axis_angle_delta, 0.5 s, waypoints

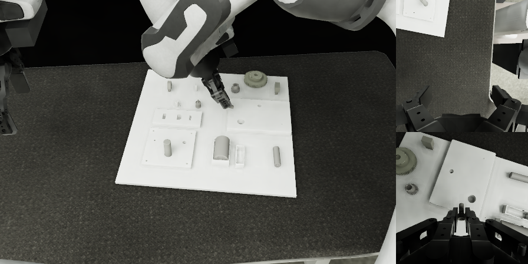R 546 -91 78, -2 -42 -91, -99 -10 7, 12. L 323 255 296, -4 -1 -100, -100 -1 4, 85. Camera -124 14 706, 67 -4 -74, -8 -100 -1

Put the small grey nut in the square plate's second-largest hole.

right position: -4.4 5.1 1.1; rotation: 0.98 0.15 -0.13 38.6; gripper: 0.0
